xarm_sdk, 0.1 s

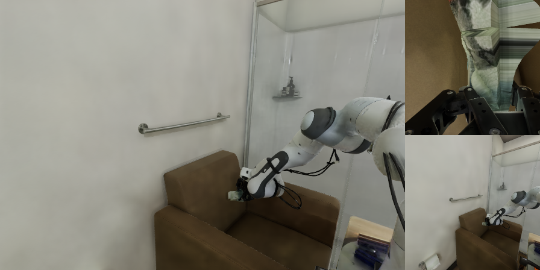R 644 -409 -162, 57 -13 -81, -76 28 -58, 39. Camera 126 529 456, 64 -74 -23, -75 -66 2
arm.set_servo_cartesian([643.9, -409.1, -161.9, -144.2, 3.7, -107.7])
arm.set_gripper_position(377)

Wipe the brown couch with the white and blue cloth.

arm.set_servo_cartesian([656.2, -443.2, -85.2, -141.0, 4.0, -104.0])
arm.set_gripper_position(10)
